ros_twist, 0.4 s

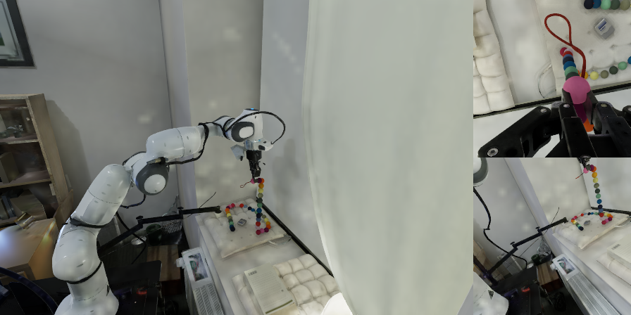R 699 248 421, 8 3 -100, 3 100 3, 17. Camera 392 -695 896, 21 92 -34, 98 -22 0

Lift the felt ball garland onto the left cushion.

twist: {linear: {x: -0.096, y: -0.031, z: -0.048}, angular: {x: -0.03, y: 0.11, z: -0.17}}
gripper: {position: 0.000}
